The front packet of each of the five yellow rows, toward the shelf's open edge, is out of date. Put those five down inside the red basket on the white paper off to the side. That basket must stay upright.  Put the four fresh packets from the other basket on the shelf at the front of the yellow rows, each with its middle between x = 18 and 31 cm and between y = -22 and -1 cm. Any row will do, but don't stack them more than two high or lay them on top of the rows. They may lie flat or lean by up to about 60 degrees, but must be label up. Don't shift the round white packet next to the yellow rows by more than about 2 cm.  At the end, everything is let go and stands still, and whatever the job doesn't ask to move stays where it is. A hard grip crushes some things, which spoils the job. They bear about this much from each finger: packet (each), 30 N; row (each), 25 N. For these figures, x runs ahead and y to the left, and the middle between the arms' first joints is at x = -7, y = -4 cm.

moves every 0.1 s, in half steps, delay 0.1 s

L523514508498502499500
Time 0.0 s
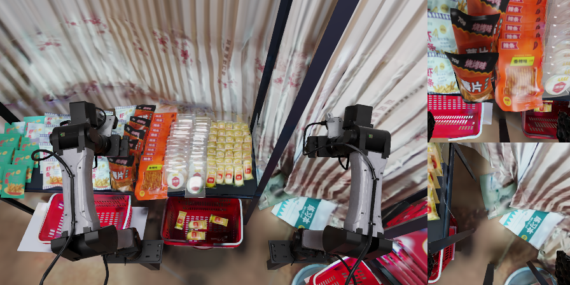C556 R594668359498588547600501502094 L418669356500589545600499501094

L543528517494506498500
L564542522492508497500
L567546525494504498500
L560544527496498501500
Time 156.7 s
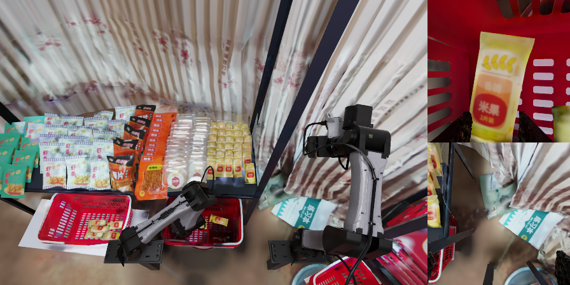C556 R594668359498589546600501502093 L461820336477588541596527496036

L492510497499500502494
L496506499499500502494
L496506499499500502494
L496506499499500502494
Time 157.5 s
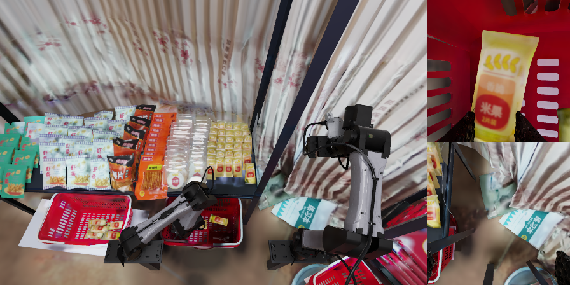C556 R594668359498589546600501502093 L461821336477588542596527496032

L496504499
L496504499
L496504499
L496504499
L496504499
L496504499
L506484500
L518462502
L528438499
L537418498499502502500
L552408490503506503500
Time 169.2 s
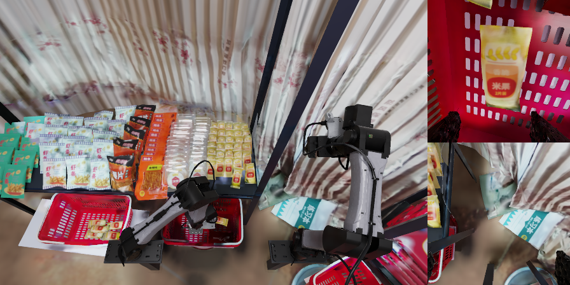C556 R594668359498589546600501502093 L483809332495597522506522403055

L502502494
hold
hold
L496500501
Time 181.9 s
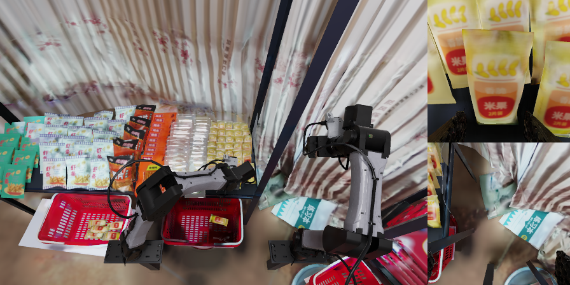C556 R594668359498589546600501502093 L517730359501586551599505488046

L501482441495522507500
L503506431492532512500
L503530423490542516500
L505544419488548517500
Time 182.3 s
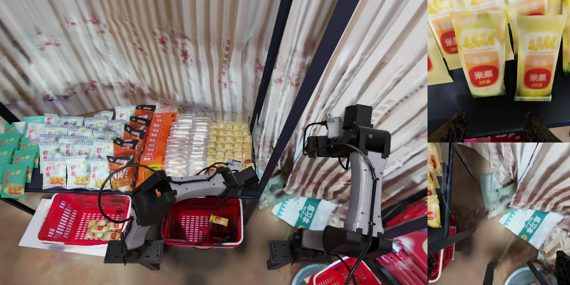C556 R594668359498589546600501502093 L519729351503587550597510476046

L510550423487550514500
L516550429488552511500
L522556436489552507500
L525562439490554505500
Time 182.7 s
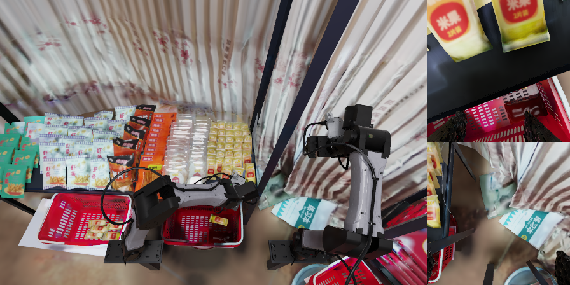C556 R594668359498589546600501502093 L518737340503590543586520453046

L525572445490554505500
L523582451490554505500
L517598457491556507505
L511610462491556507505
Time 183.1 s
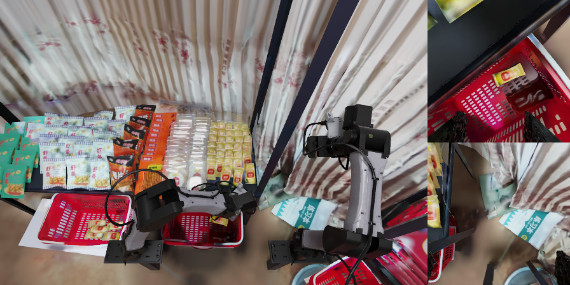C556 R594668359498589546600501502093 L519746334508592539571522433048

L512584470492542504500
L513580475494542500500
L516582478494544498500
L509576480494538498500
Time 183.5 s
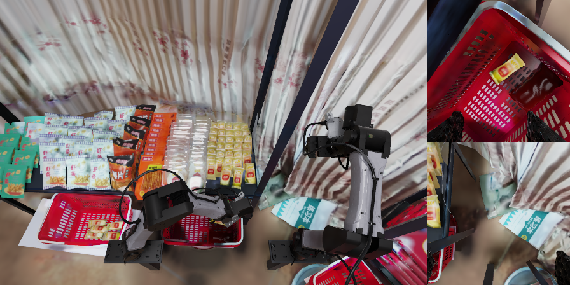C556 R594668359498589546600501502093 L519757332511593536555524420050

L500588481494540500500
L499588485494542498500
L502574488495534496500
L494580494495534496500
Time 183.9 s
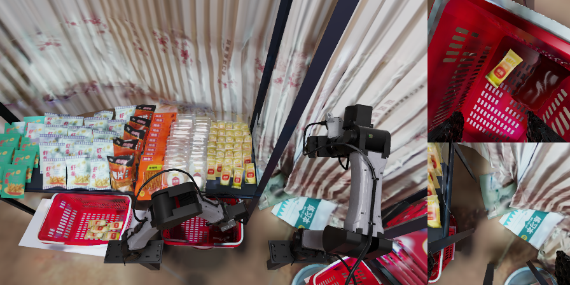C556 R594668359498589546600501502093 L517769330512594533539526412050

L492582497494534494500
L494566498494528492500
L489572496494530494505
L491574495497534490505
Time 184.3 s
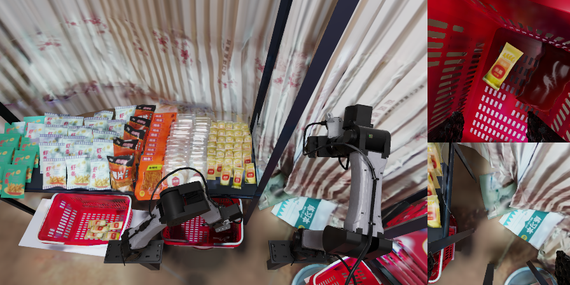C556 R594668359498589546600501502093 L514779331515594531527526407052

L487586495498538489500
L479592493499540491500
L487586494500542487500
L501576496501544484500
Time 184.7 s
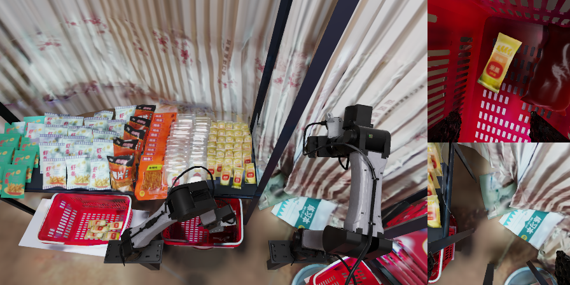C556 R594668359498589546600501502093 L509793332518594528511526404055

L510550495501534484500
L512544496502532482500
L515538494502530482500
L509544493501528484500
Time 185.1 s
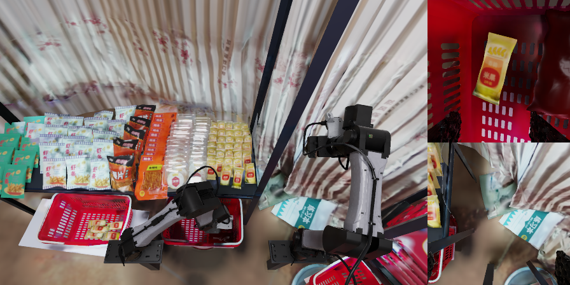C556 R594668359498589546600501502093 L509801333525593527498529404055

L506540494500524487500
L514528496501518485500
L523520502499514485500
L520516503499512485500
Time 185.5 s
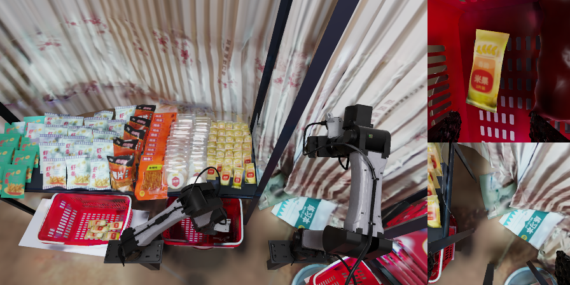C556 R594668359498589546600501502093 L508807333528592527490531405055

L515518501496510486500
L509520499495508490500
L508522496495508490500
L508518494495508490500
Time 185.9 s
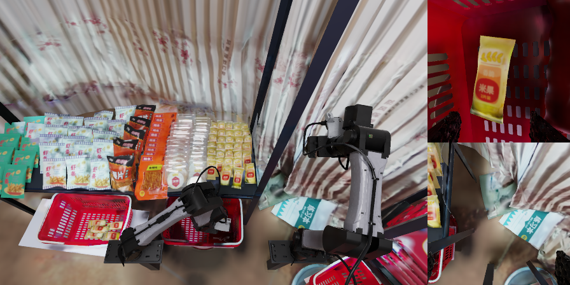C556 R594668359498589546600501502093 L509809335530592527488532406055

L505512491495506490500
L504508489494506492500
L506506487495504490500
L506506487495504490500
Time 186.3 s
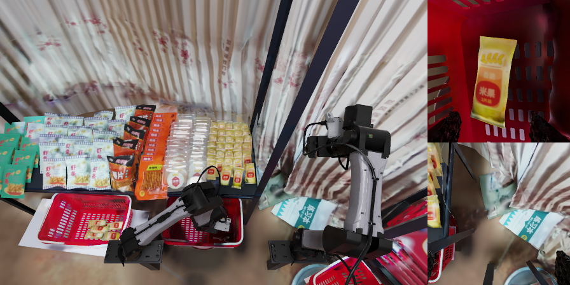C556 R594668359498589546600501502093 L510810336530591527487532406055

L506506487494504492500
L502504488494504494500
L501502492496502494500
L498500495
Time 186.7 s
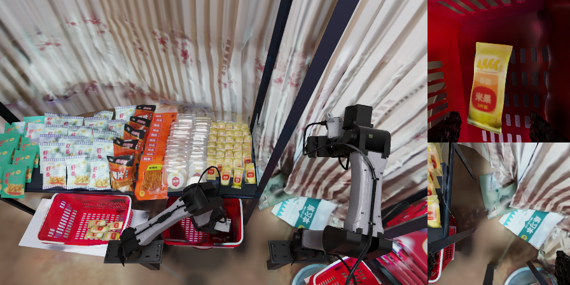C556 R594668359498589546600501502093 L511811335534591525487531406055

L494502494
L493502495
L494502498
hold
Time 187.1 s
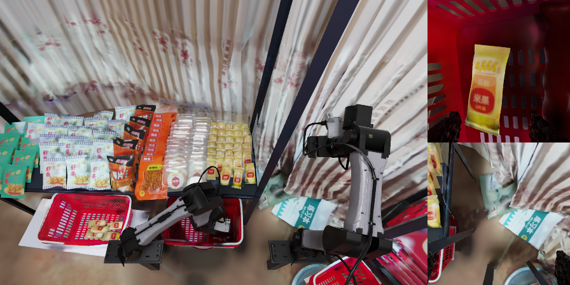C556 R594668359498589546600501502093 L511811334535590524487530406055

hold
L502518513
L504530525
L509534530
L511528529
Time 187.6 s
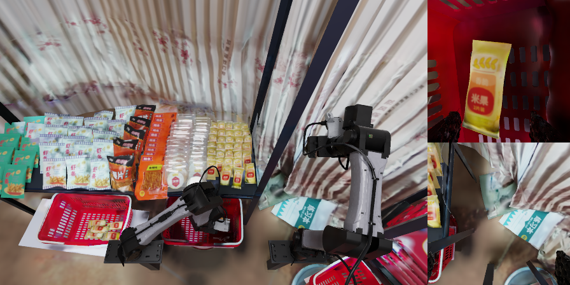C556 R594668359498589546600501502093 L510815337534591524488530405055

L514524522
L509524516
L505518510
L504516508499502504495
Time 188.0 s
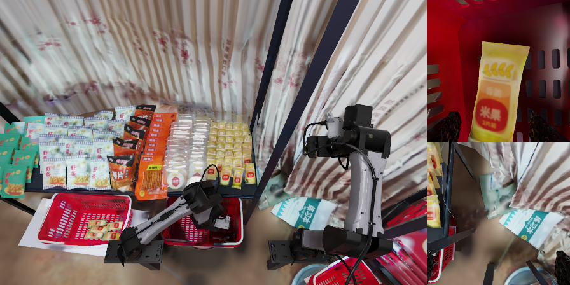C556 R594668359498589546600501502093 L511818340535590525488531406055

L504516508499502504495
L504518508499502504494
L500520506497502503494
L498522506496502505495
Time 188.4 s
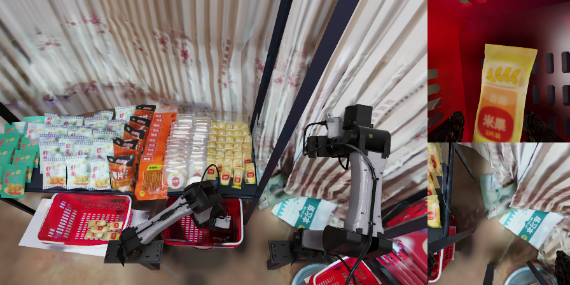C556 R594668359498589546600501502093 L512820341536590525488532406047

L499516504497502503494
L499510502499502504494
L499506497498502506494
L501504498499500504494
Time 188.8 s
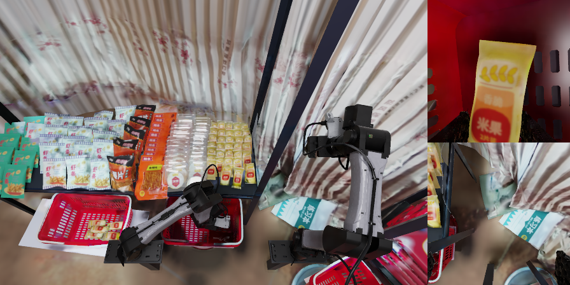C556 R594668359498589546600501502093 L512822342536590525488531406039

L501504498499500504494
L500504500499500504494
L501504498499500504494
L499504497499500504494
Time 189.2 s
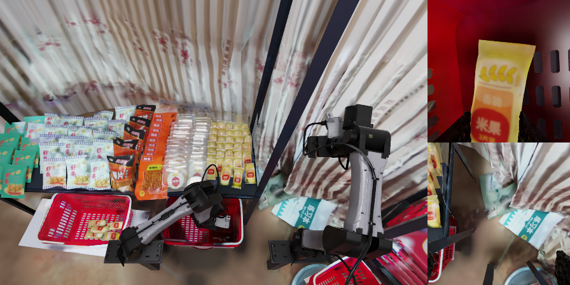C556 R594668359498589546600501502093 L512822342535590525487531406035

L498502499499500504495
L498502499499500502495
L498502499499500502507
hold
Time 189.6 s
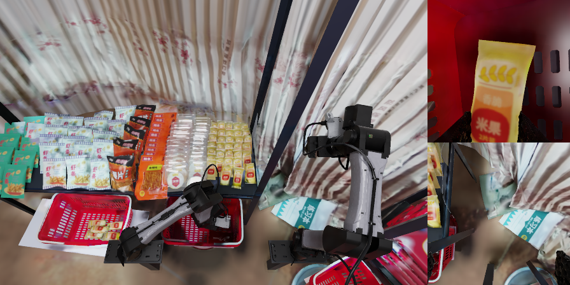C556 R594668359498589546600501502093 L512822342535590524487530406035

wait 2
L506480496
L509460493
L502442475499498502500
L499424461501494503500
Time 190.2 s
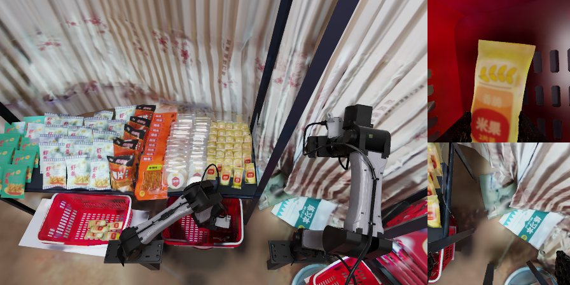C556 R594668359498589546600501502093 L511821340533592523486529405035

L497412461502480505500
L500408475504466506500
L498408495506452506500
L488410504507444509500
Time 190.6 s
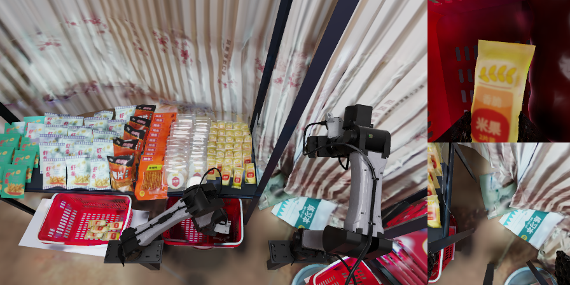C556 R594668359498589546600501502093 L510810331527594523491526404035

L480416508507440509500
L476418509509438511500
L477416507511440510500
L479412505514440509500
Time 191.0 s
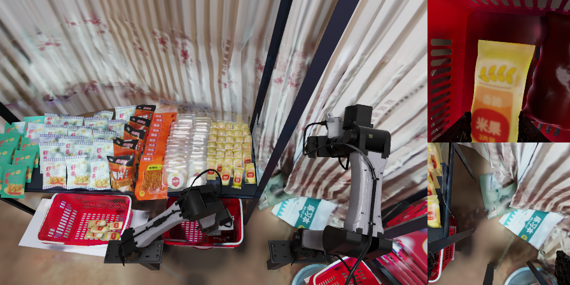C556 R594668359498589546600501502093 L509800331516594530514528405035

L485406506518442504500
L489402507520442503500
L495396509523444500500
L501390511527444497500
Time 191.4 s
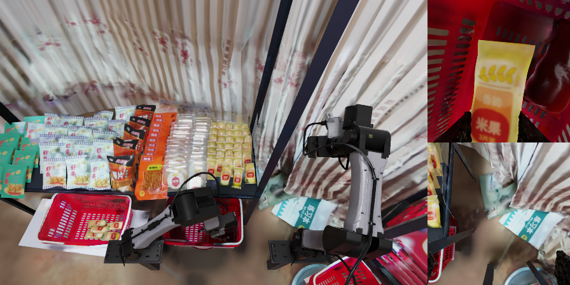C556 R594668359498589546600501502093 L509789329506593537534533412035

L501384509529448495500
L500382506530448493500
L496380505533450490500
L492378504536452489500
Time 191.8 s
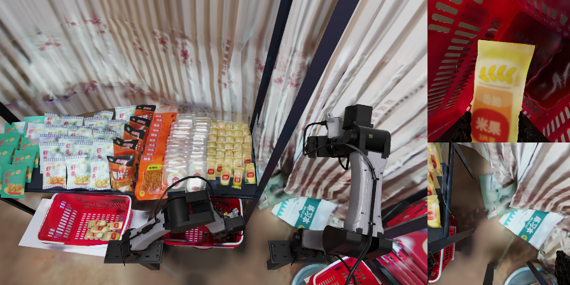C556 R594668359498589546600501502093 L511775327499589546553539425035

L490374505536454487500
L490372509537454485500
L488368515540454482500
L485368520541454478500
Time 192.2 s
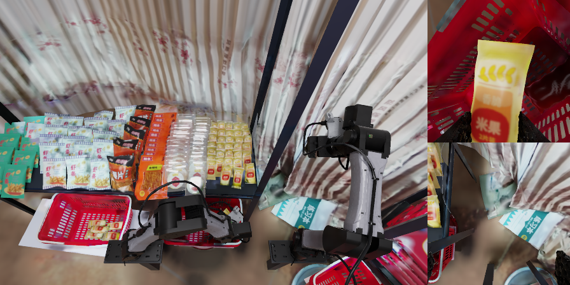C556 R594668359498589546600501502093 L512761326495583555568544441035

L479370529542452476500
L476372540543452475500
L475380553543450475500
L471386560543452475500
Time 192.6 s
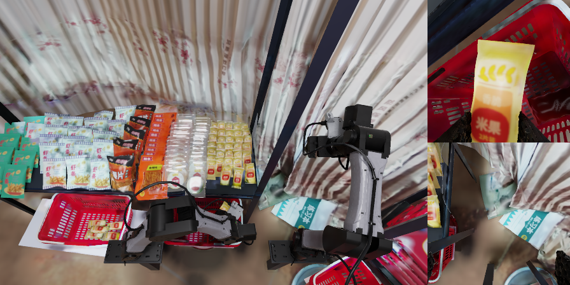C556 R594668359498589546600501502093 L511748328490576565582543463035

L471390566543452473500
L466392575543452473500
L466394579544452471500
L466396581544454471500
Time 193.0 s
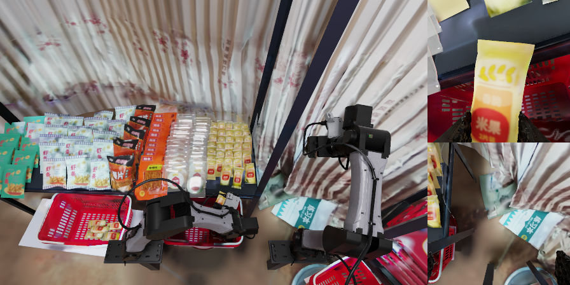C556 R594668359498589546600501502093 L508738336482568571592536488035

L465402583544456471500
L467408584544458471500
L470424581543464475500
L473440577539470478500
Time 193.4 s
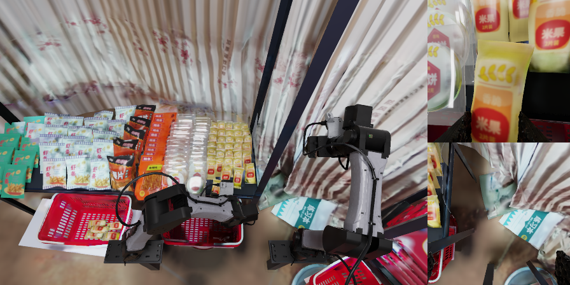C556 R594668359498589546600501502093 L505732347475561575596525512035

L480466569532480486500
L489486562527488488500
L499498552522494491500
L500508544518498496500
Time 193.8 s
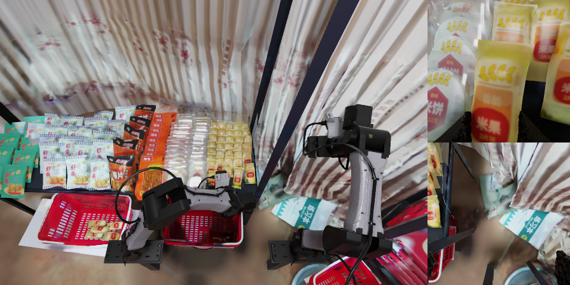C556 R594668359498589546600501502093 L503730354472557577596516522035

L494512536516498501500
L491510531516500503500
L490506528516500503500
L488504528514500503500
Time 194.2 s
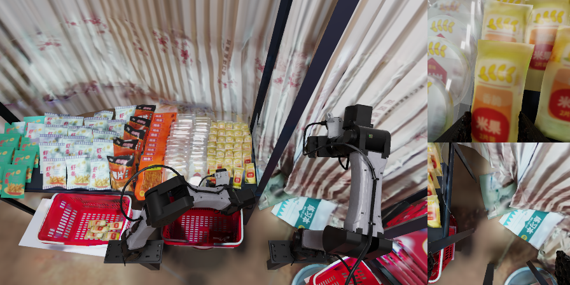C556 R594668359498589546600501502093 L503734357473557578596515522035

L488502528514498503500
L488504528513498505500
L488500523513498505500
L487498519513498505514
